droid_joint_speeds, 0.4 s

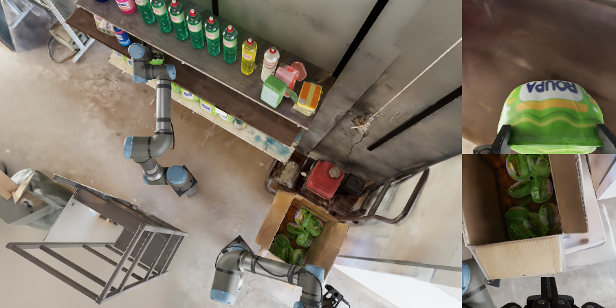R joints -142 -84 -65 -127 103 -63, 168 -639 522, 14 20 -97, 19 -97 -17, 1. L joints 141 -81 68 -104 -92 5, 319 895 479, 34 34 -88, 71 -71 0, 79. Camera 22 -206 2099, 17 20 -96, 78 -63 0

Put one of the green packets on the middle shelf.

[0.00, 0.00, 0.00, 0.00, 0.00, 0.00, 1.00, 0.00, 0.00, 0.00, -0.01, -0.01, 0.00, 0.00]
